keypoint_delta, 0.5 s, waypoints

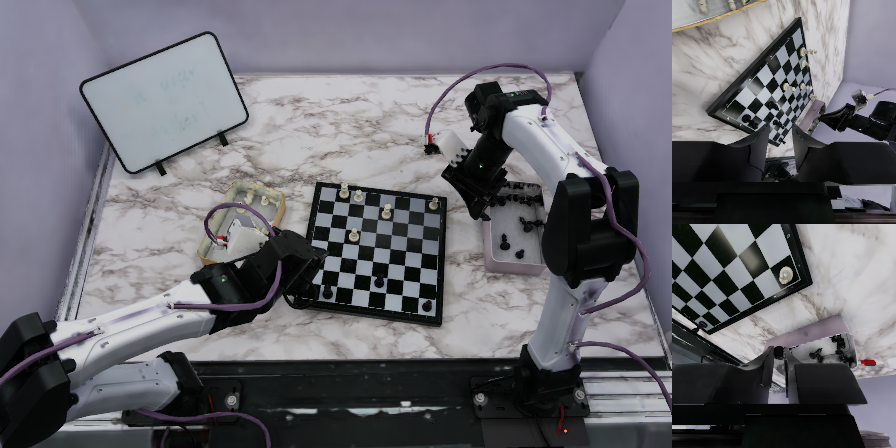R 275 860 510, -17 98 -5, 58 15 80, 17. L -33 830 386, 25 66 71, 43 -73 52, 37. Camera 953, 1 88 48, 100 -1 0

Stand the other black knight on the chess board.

R446490491495497501484496463 L529508458506424526505448554
